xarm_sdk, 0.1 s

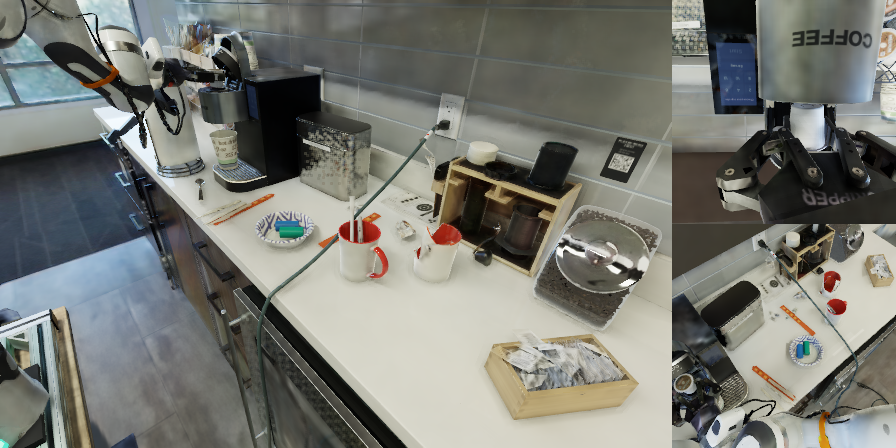R 655 491 332, 99 5 -16, -5 100 0, 44. Camera 242 -586 515, 53 65 -54, 78 -63 1
arm.set_servo_cartesian([654.9, 491.4, 331.9, -179.9, 80.8, -176.9])
arm.set_gripper_position(424)

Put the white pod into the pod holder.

arm.set_servo_cartesian([659.0, 492.8, 332.7, -179.5, 81.6, -176.7])
arm.set_gripper_position(421)
